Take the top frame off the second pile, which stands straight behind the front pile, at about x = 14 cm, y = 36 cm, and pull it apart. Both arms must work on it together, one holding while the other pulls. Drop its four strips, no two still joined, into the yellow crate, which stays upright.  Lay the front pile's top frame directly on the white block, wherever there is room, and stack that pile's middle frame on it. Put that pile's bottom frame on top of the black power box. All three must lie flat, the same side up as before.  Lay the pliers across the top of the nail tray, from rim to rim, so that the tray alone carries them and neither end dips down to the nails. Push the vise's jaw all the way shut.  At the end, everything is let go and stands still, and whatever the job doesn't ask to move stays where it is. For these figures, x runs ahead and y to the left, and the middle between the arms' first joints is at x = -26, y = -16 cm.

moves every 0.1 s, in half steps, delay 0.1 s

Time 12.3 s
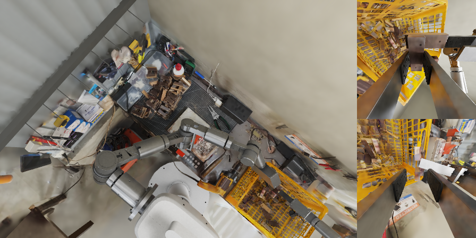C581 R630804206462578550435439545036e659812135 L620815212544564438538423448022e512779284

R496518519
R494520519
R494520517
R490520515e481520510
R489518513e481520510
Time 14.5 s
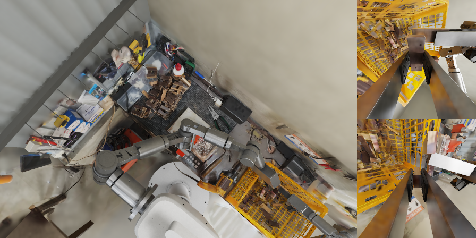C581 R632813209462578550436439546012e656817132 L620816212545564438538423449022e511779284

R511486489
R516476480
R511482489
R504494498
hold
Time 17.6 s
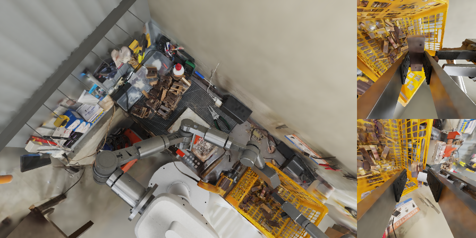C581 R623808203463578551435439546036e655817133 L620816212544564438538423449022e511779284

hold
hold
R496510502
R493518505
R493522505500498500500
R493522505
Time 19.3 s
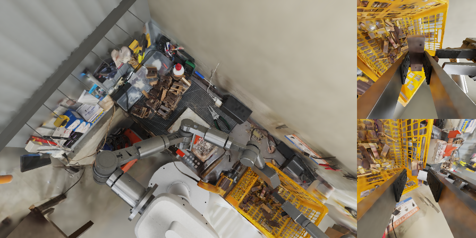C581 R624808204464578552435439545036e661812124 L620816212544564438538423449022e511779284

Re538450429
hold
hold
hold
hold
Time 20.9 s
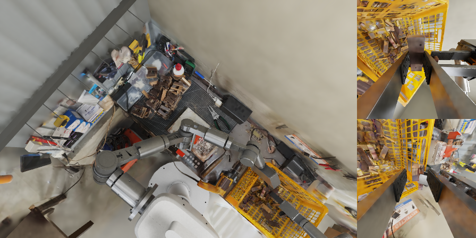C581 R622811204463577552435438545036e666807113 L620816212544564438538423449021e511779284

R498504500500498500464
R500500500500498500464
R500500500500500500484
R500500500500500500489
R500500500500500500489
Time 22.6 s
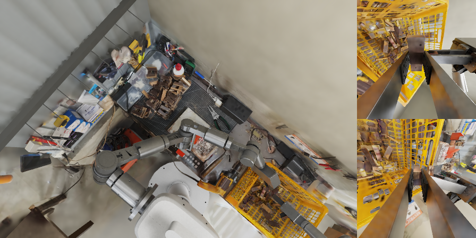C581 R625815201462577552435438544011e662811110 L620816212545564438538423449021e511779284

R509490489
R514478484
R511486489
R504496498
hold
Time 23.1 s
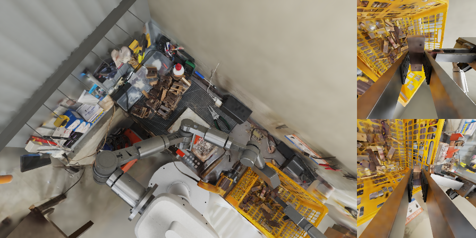C581 R627813198462577551435438544011e663810108 L620816212545564438538423449022e511779284

hold
R500500500500500500529 L500500500500500500518
R500500500500500500529 L500500500500500500518
R500500500500500500517 L500500498500500500510
hold
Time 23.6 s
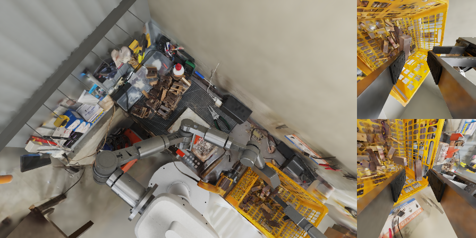C581 R627813198462577551435438545040e663810108 L620816212545564437538423449039e511779284

hold
hold
R504484496 L485484508500488504500
R507470493 L472468517501474506500
R509464495 L471466524504470504500e474522533
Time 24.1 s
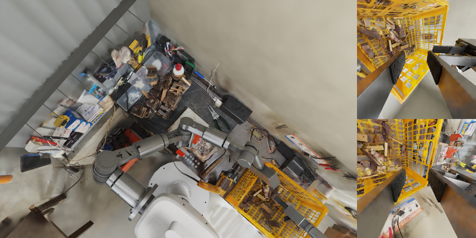C581 R628811198462577551435439544040e664809109 L618814212547565440544424452039e510779287

R507462495 L471468524505470505500e482532514
R507462493 L468468520503470506500
R509464493e508488533 L470464518502470504500
R506478497e501496528 L484482514502484502500e498516496
R500494502 L496496502e502520486
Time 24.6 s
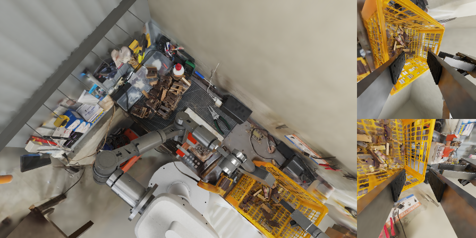C581 R630802196462577551435438544040e667804114 L611805218558569456559428465039e505782293

hold
hold
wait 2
L499522526499494508500e493500509
L489584598497480525500e474504535
L468652689493464545500e445508567
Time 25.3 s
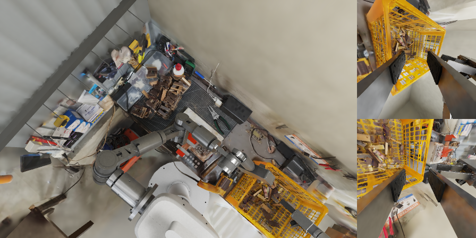C581 R630801196462577552435438544040e667805115 L610809223556571458564430468039e504784294

L431692760487448560500e422508588
L447616667492466537500e448502556
L420608674488460538500e440498557
L361650758478436555500e405496582
L399596675486456536500e436496554
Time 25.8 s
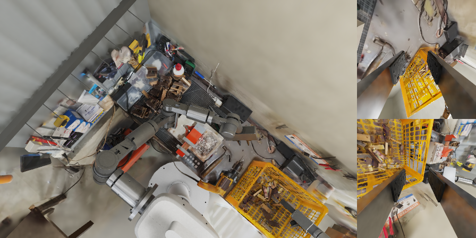C581 R630801196462577552435438544040e667804115 L592847278536588468593465507039e488784311

L389572654485456530500e433492548
L347582693478440537500e412488559
L343570689480442533500e410486555
L405532604488466516500e447490530
L464510538495486507500e477496513
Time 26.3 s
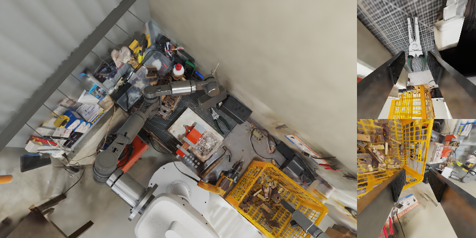C581 R630801196462577552435438544040e667804115 L557869324523592467585498553039e467783325

L493502507
hold
hold
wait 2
L505510495
L509520489
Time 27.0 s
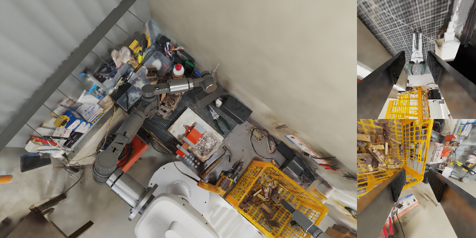C581 R630801196462577552435438544040e667804115 L554870327522591466583501556039e465783326

L511524487e504538483
L509524487e506546479
L507518487
L507518489
L507522491e504536481
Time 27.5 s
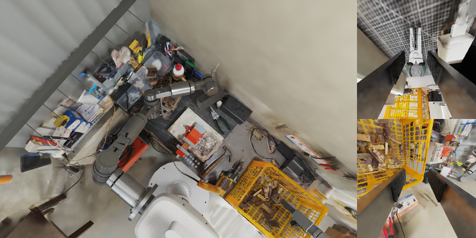C581 R630801196462577552435438544040e667804115 L557874324523591466583500556039e468789323

L507524489e505542477
L507528487500498500500
L507526489
L505524489
L503514494500500500461e505518487
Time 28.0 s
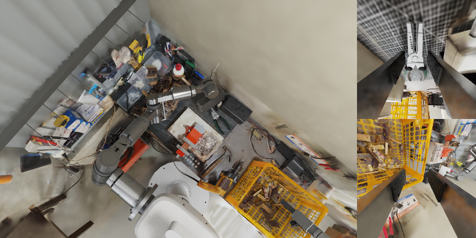C581 R630801196462577552435438544040e667804115 L559880322523591467582500557039e470795319

L500504500500500500461e501514492
L500500500500500500473
L500500500500500500473
L500500500500500500473
L500476500
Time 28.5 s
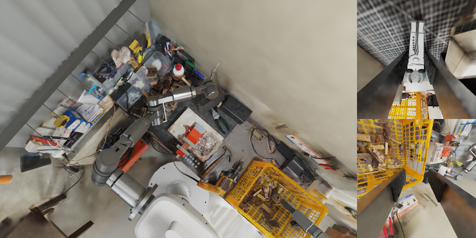C581 R630801196462577552435438544040e667804115 L559881321523591467582500558028e470797317

L502450500498502498490
L508428499491502491490
L512416499484502486490
L510414497482502484490
L512410499482500484490
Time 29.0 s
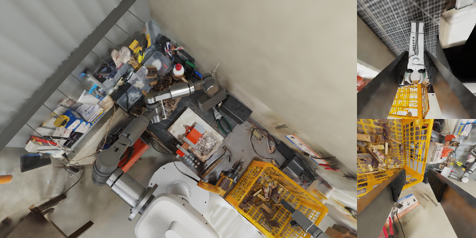C581 R630801196462577552435438544040e667804115 L561867319529586459583499556028e468794320

L514412498482502484490
L514412498482502484490
L508448499491500491490
L502484500
hold
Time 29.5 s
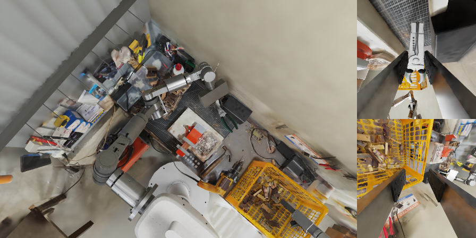C581 R630801196462577552435438544040e667804115 L563848319538577448583496555028e466789323

hold
hold
L501502490500506500490e506500497
L500508462504522500490e523498489
L498514430510542501490e544494481
L495518402514560502490e565490468
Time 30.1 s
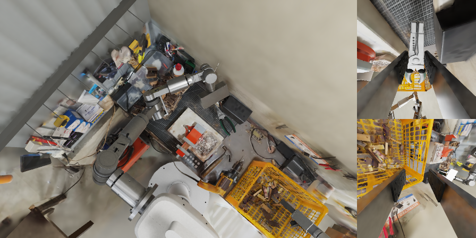C581 R630801196462577552435438544040e667804115 L562850314531578446589496545028e469789321

L489514391516572502490e576486459
L483508389516580500490e581482452
L478502398514584502490e582478446
L475494410514582502490e580474442
L475486426512574503490e568476446
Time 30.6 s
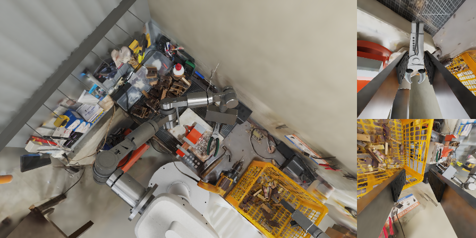C581 R630801196462577552435438544040e667804115 L558853287491586450597495475028e489784310

L477484444509564505490e558478449
L485484459506550503490e545480456
L491488477504528502490e525488475
L497496492502510502490e509494491
hold
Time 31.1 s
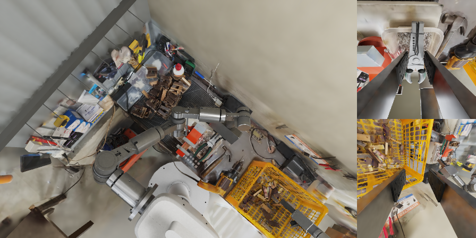C581 R630801196462577552435438544040e667804115 L553849275469588464576500435028e501780299

hold
hold
hold
L500512502
L500522502
L498528502
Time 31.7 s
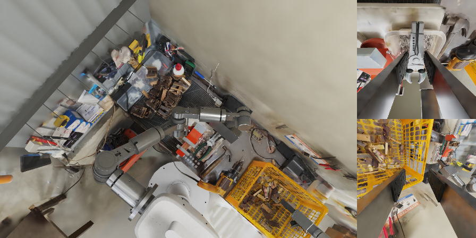C581 R630801196462577552435438544040e667804115 L554851276469589465576501435028e501780299

L498518502e500534482
L500506500500500500517e500530484
L502502496498500500517
L500500498500500500511
hold
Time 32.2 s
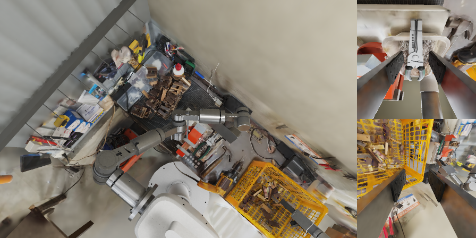C581 R630801196462577552435438544040e667804115 L553854276469588465576501435045e502784297

hold
hold
L489460491500496496500
L478420480499490492500
L456418471498482486460
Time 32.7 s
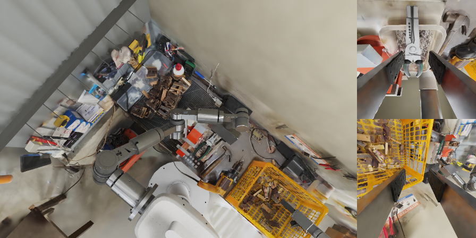C581 R630801196462577552435438544040e667804115 L552848274471589464577499436045e498786299

L443430456498476482460
L434434453498476480475e425566531
L438434453498476482500e440554517
L467462472499488490500
L489492495
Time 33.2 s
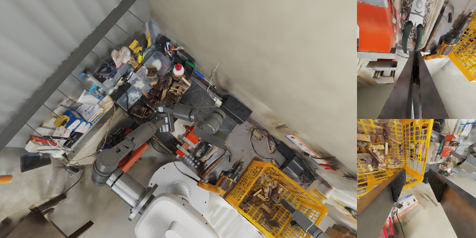C581 R630801196462577552435438544040e667804115 L539829263493591459588486454000e482798309

hold
hold
L456508481497506506500e486516502
L359522446489522525500e460544501
L287526434487536540500e443560499
L320518455490532533500e451550498
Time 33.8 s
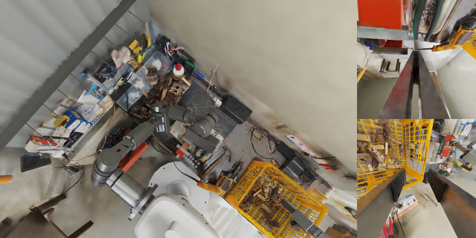C581 R630801196462577552435438544040e667804115 L518830256479587456584493445000e477803310

L422506483495514513500e478522499
L484502498
hold
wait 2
L500508500
L500516500
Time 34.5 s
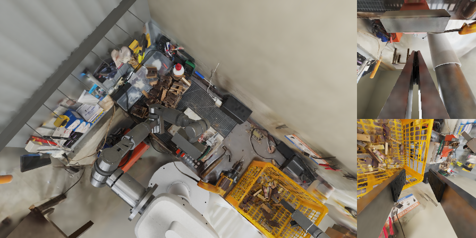C581 R630801196462577552435438544040e667804115 L501833251465583456578500437000e471809309

L498512500
L498512500e500520484
L500516502e500524480
L500512500
L500510500
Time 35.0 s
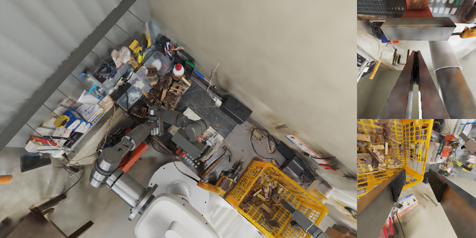C581 R630801196462577552435438544040e667804115 L501836252465583457578501438000e470812307

L500516500
L500512500
L500512502
L500516504
L500510502
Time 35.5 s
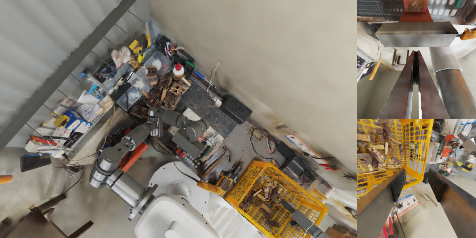C581 R630801196462577552435438544040e667804115 L502839252465583457578500437000e469814306

L505504505e503506492
L509502511e505502493
L512500513
L512498515
L507500511
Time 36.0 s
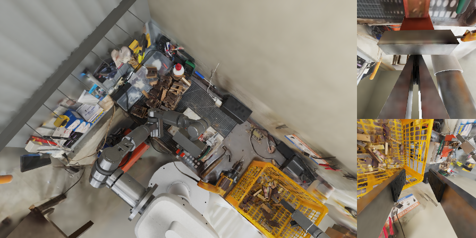C581 R630801196462577552435438544040e667804115 L503841254464582456578500437000e469815305

L509500511
L512498513
L509500509
L509500511
L512498515
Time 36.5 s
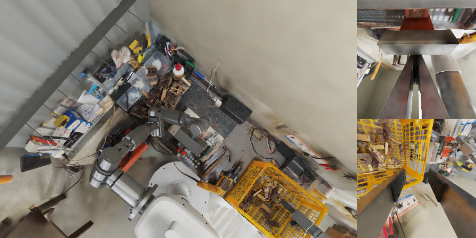C581 R630801196462577552435438544040e667804115 L505841257464582456578500437000e470814306

L509498511
L509498511
L510498513
L507500509
L509500511
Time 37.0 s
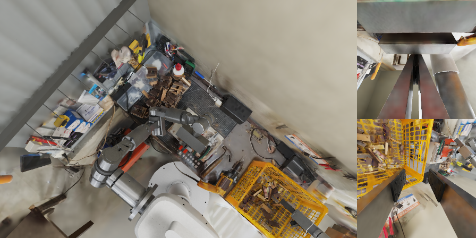C581 R630801196462577552435438544040e667804115 L507840259464582456578500437000e471812306

L512498515
L507498511
L505498505
L505500505
L505500507
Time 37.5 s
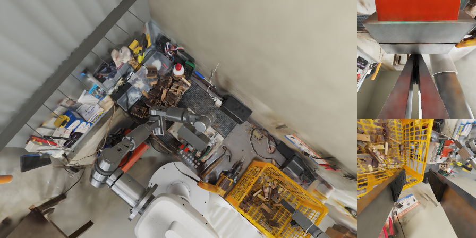C581 R630801196462577552435438544040e667804115 L509840261464582456578500437000e471811307

L507500507e501488510
L507500507e501488510
L500500500
L500500500500500500500
L500500502
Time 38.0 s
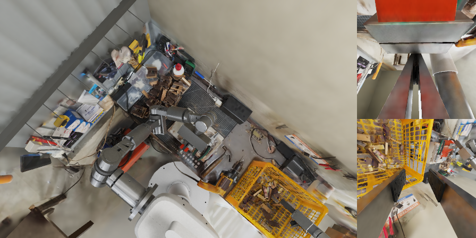C581 R630801196462577552435438544040e667804115 L509840261463582456577500437000e472810308

L500500500
L500500498
L498500498
hold
L489466505497502494500
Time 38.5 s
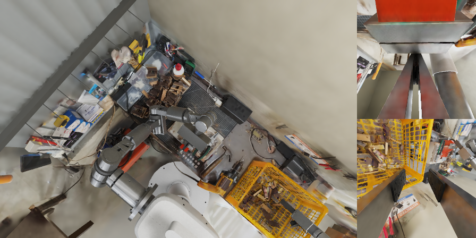C581 R630801196462577552435438544040e667804115 L509840261464582456577500437000e471809309

L477434511492504487500
L478424537490504479540
L483426558487504475540
L490460535492504487540e468470536
L497492508498500498540e488484516
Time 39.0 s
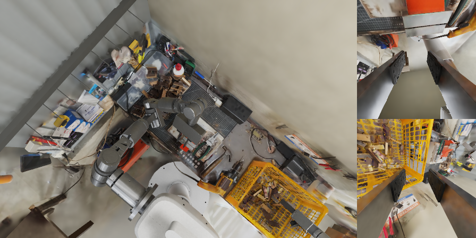C581 R630801196462577552435438544040e667804115 L505824269475583450575484436045e465804316

L500500500500500500537
L500500500500500500515
hold
hold
hold
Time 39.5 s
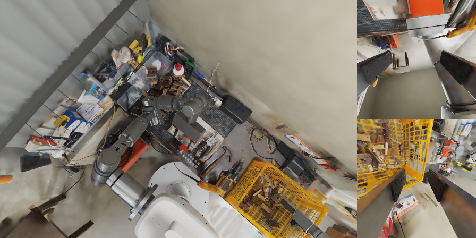C581 R630801196462577552435438544040e667804115 L505823270476583450574483435089e463802318

L497506510500498498500e492506501
L492524537501494492500e468526500
L479548575504488485500e435546495
L456570606508484483500e406562491
L422584628515478486500e385568483
L383590640519474492500e366568473
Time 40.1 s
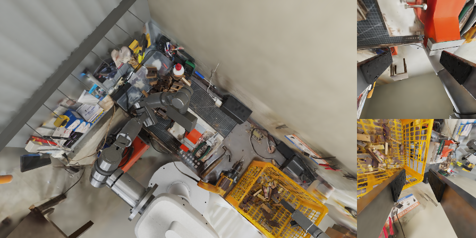C581 R630801196462577552435438544040e667804115 L498834288490587452577477441089e448812316

L349584636524474499500e363558468
L320574628527474509500e363546462
L309554605526478515500e375532460
L320532577522482518500e393518464
L353516549516486516500e418510471
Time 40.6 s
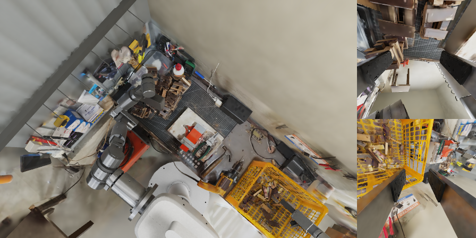C581 R630801196462577552435438544040e667804115 L456852321495596472589491454089e415825308

L410506527509492511500e450504482
L465502510504496504500e481502492
L494502501
hold
hold
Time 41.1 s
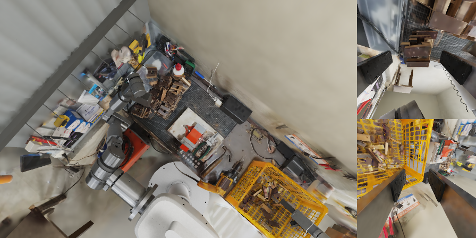C581 R630801196462577552435438544040e667804115 L440854326490597478591500459089e405826304

hold
L498510498
L495522495
L495528493e453490495
L495528491e446484500
L493516495
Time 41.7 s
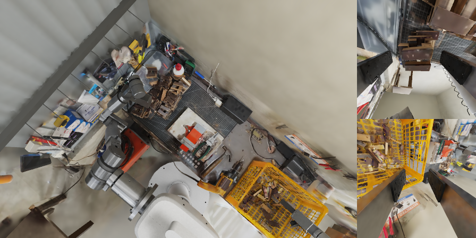C581 R630801196462577552435438544040e667804115 L439858325491597478591499459089e400826303

L495518495
L497524494
L497528492500502500500e471494495
L497522494e472488499
L496510498500500502460
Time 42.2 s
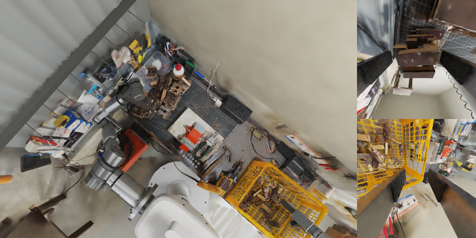C581 R630801196462577552435438544040e667804115 L438864324491597478591499458089e394825301

L500502500500500500460
L500500500500500500460
L500500500500500500460
L500500500500500500460
L500500500500500500460
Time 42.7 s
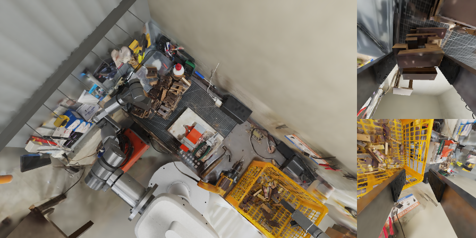C581 R630801196462577552435438544040e667804115 L438865323490597478591500458069e394824302

L512468497496502504490
L523436493491502507490
L551422492485504514490
L575420487480506520490e599438587
L585418488478508521490e600424585
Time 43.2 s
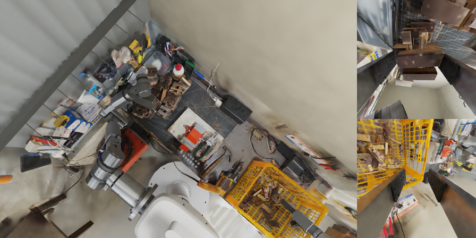C581 R630801196462577552435438544040e667804115 L445853321481593469590504457069e405820310

L579416489476508521490
L549450492487506512490
L516486500e516484512
Le491492505
hold
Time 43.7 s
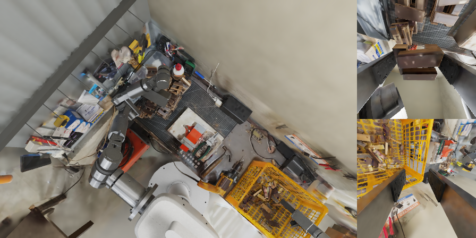C581 R630801196462577552435438544040e667804115 L458840319469586460587509452069e424809322

hold
hold
L538508498500502496490e524500501
L630526493504510485490e586500498
L728536484513522474490e654490490
L773528474521530469490e687474478
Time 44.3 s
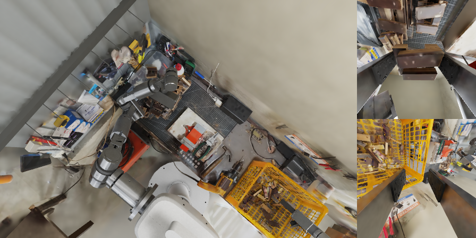C581 R630801196462577552435438544040e667804115 L476845318473589463585505448069e434808322

L755510472525532473490e676462470
L673494478520524482490e620466474
L569492490509510493490e547484489
L512498501
hold
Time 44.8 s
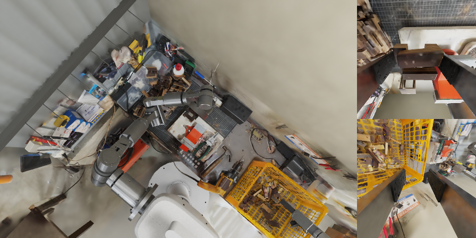C581 R630801196462577552435438544040e667804115 L521846313483597481574500433068e466802317

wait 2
L500512500
L498524502
L498528502
L498530502
L500526502
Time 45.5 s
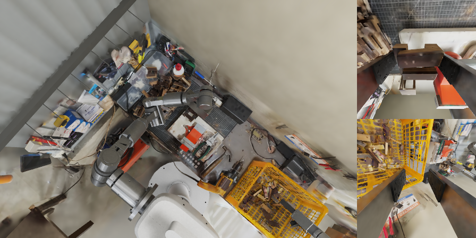C581 R630801196462577552435438544040e667804115 L520850314484597482574500433068e465803317

L498524502
L498526502
L500530500
L500518500
L500518500
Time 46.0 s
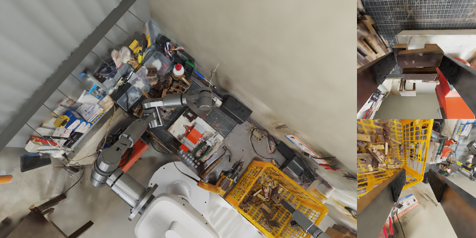C581 R630801196462577552435438544040e667804115 L520857315483597482574500433068e463806316

L500524500
L498528500
L498516500500500500517
L500504500500500500516
L500502500500500500511
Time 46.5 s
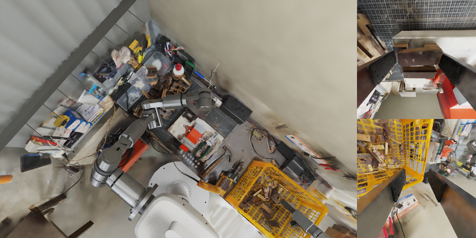C581 R630801196462577552435438544040e667804115 L520862315483597482575500433079e462808315

hold
hold
hold
L485460496496498496500
L471422493493496493500
L447422492486492487500
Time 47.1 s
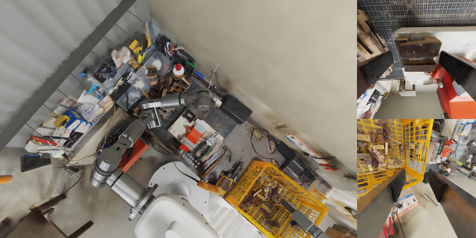C581 R630801196462577552435438544040e667804115 L518857313485597479575497434085e459808316

L430430488482488484500
L426432486482488484500
L425436482480490486500
L457464491489494491500
L488492499
